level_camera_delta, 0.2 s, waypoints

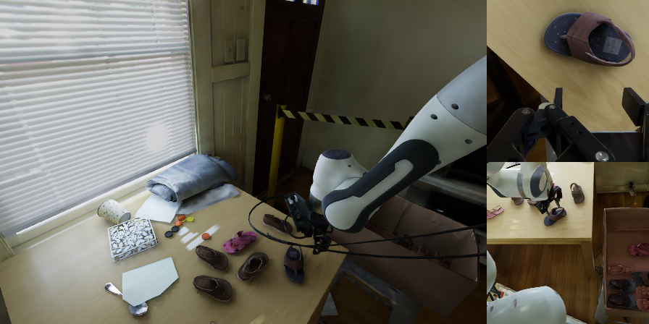R 246 626 525, 0 100 1, -11 -1 99, 64. Camera 754, 2 52 85, 100 -3 0

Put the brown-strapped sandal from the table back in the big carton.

R473507492498507500499
